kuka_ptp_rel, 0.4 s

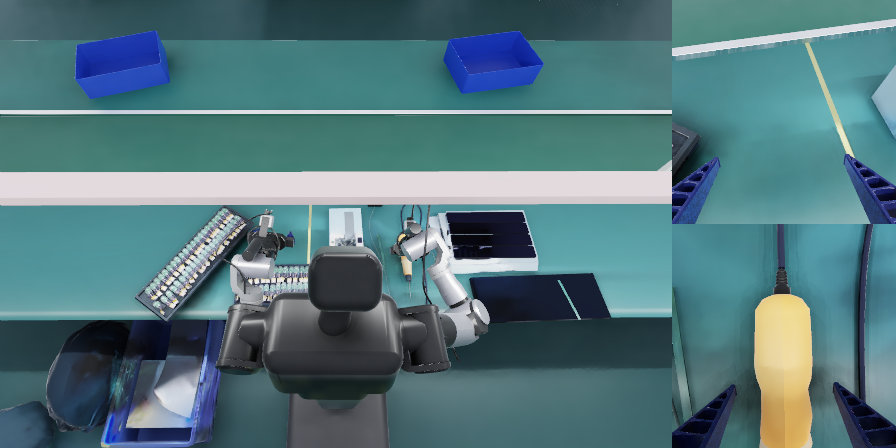R joints -22 -44 12 -113 -37 90 -60, 405 -290 26, 40 0 -91, 0 -100 0, 81. L joints -8 8 6 -138 14 83 93, 439 214 140, 81 -13 -58, -16 -99 0, 103. Camera -196 -1 1316, 49 -1 -87, 0 -100 1

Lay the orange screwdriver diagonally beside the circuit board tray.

R: PTP_REL {A1 -0.14, A2 -1.12, A3 0.92, A4 0.10, A5 -0.81, A6 -0.97, A7 1.00}
R: GRIP(3.2)
